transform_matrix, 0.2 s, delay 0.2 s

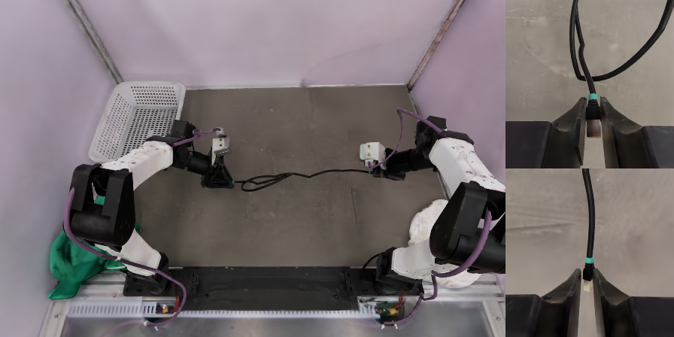R 294 -318 107, 26 52 -81, 96 -10 25, 12. L 268 112 106, -6 -88 -48, -95 -10 28, 13. Camera -112 20 855, 49 3 -87, 0 -100 -3
right matrix: -0.047 0.963 0.264 0.294 0.845 -0.102 0.524 -0.318 0.532 0.248 -0.809 0.107; gripper: 0.012
left matrix: 0.295 -0.954 -0.056 0.268 -0.474 -0.096 -0.875 0.112 0.829 0.285 -0.481 0.106; gripper: 0.013

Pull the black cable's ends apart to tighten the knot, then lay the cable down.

right matrix: -0.051 0.962 0.268 0.294 0.840 -0.104 0.533 -0.321 0.540 0.252 -0.803 0.108; gripper: 0.000
left matrix: 0.295 -0.954 -0.050 0.268 -0.474 -0.100 -0.875 0.116 0.830 0.282 -0.482 0.106; gripper: 0.000
